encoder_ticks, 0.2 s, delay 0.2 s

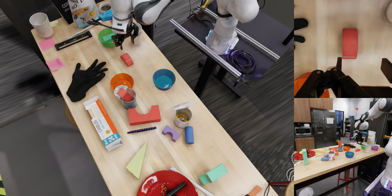R joints -13 8 -13 -119 3 127 -111, 509 -251 120, 0 1 -100, -99 14 0, 67. Camera 934 366 976, -31 -33 -89, -74 68 0
1897,2135,1896,689,2083,3496,789,67

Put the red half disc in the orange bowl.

1899,2172,1900,691,2090,3534,790,66
